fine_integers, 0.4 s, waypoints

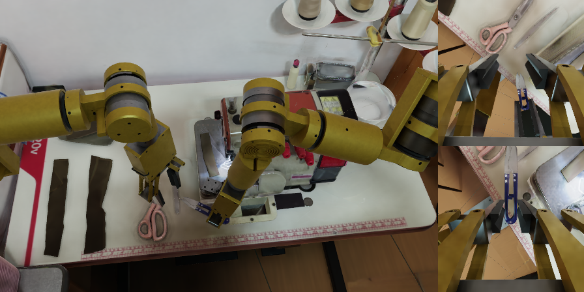R 330 18 131, 11 17 -98, 85 -52 1, 21. L 390 125 142, -5 -6 -100, 72 -69 0, 44. Camera 9 48 986, 50 -5 -86, -11 -99 0
33003,1832,13139,-26485,-14832,-2716,2064,39022,12550,14164,28557,12245,-1115,4357

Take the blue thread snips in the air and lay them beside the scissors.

32829,6856,13190,-26793,-14008,-2864,0,36317,11183,16254,27478,14359,-1003,4444
